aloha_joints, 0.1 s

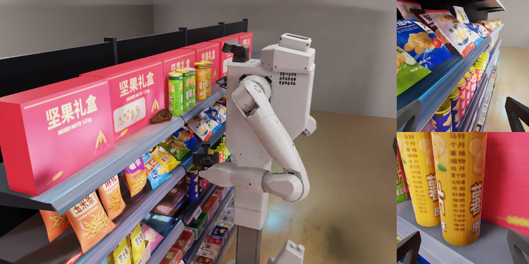R joints 38 -24 -56 144 -54 -32 44, 325 -357 679, 82 58 0, 58 -82 0, 89. L joints -46 25 0 -130 17 -7 52, 248 81 393, 38 -93 -1, -93 -38 1, 89. Camera -360 1677 1139, 35 -87 -34, -93 -38 0
[-0.796, 0.430, -0.007, -2.270, 0.290, -0.128, 0.905, 0.99, 0.665, -0.418, -0.981, 2.506, -0.950, -0.559, 0.762, 0.99]

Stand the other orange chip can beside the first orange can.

done
